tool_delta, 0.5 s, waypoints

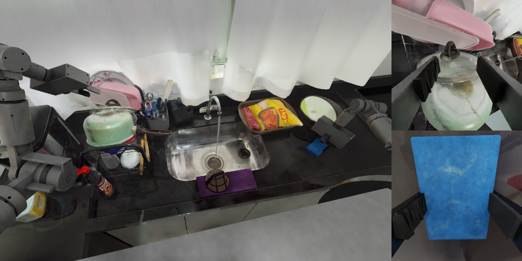R 687 872 580, -10 99 -7, -59 0 81, 64. L -413 489 580, 31 81 50, 94 -33 -7, 46. Base. Head -11 52. Camera 892, 0 78 62, 100 0 0

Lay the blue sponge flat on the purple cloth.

R506495485500500500496 L500500500501501500501 B500500500
